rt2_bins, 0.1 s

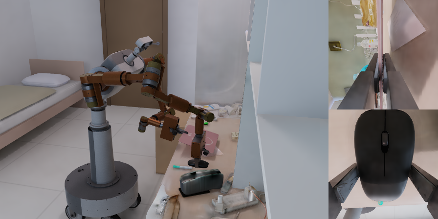R 813 -296 61, 0 0 -100, 7 -100 0, 58. L 656 -14 82, 97 9 -23, -23 -1 -97, 2. Base. Camera 1153 -1647 861, -34 87 -34, 93 37 0

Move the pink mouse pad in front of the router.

0 128 128 128 128 128 128 97 129 115 132 127 136 128 255 128 128 128
